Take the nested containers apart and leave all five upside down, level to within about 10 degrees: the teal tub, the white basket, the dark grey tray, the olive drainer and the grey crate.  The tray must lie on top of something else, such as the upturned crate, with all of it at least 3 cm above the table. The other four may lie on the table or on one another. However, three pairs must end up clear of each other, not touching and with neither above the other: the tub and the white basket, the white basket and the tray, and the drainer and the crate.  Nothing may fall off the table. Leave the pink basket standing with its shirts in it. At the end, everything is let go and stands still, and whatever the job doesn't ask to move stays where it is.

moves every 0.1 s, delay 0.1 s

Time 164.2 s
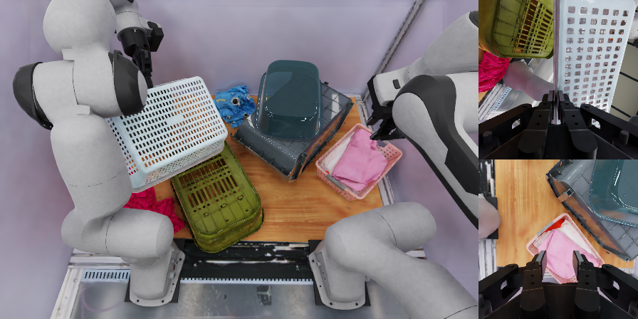C560 R586641352494598517494483598034e603607226 L432643390532542415551417477005e426590340

L529535498494501486495
L532539497494502485495
L528534499495501487495
L529536499494501486495
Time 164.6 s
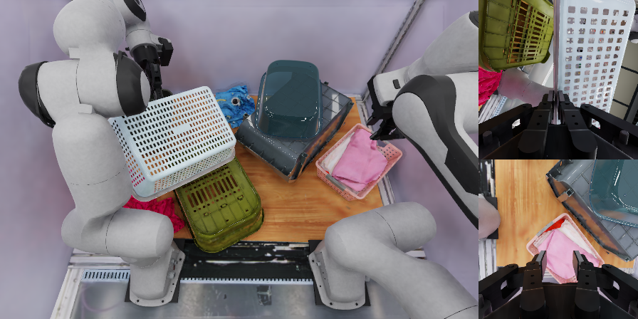C560 R586641352494598517494483598034e603607226 L438652387532535412540411480005e427591341

L531537499494501486495
L533540498493502485495
L529534500494501487495
L530536499493501487495
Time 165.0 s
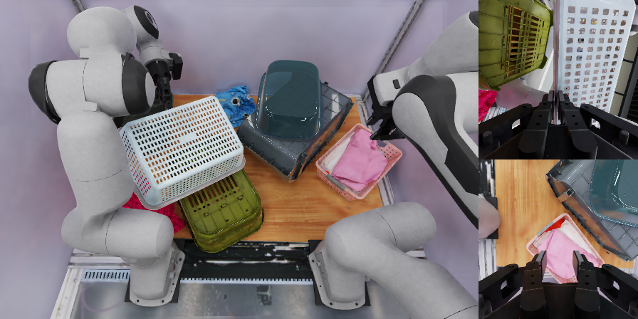C560 R586641352494598517494483598034e603607226 L443660385532527409531406483005e428593344

L531537499493501486495
L532539498493501486495
L529534500494500488495
L527532501494500489495
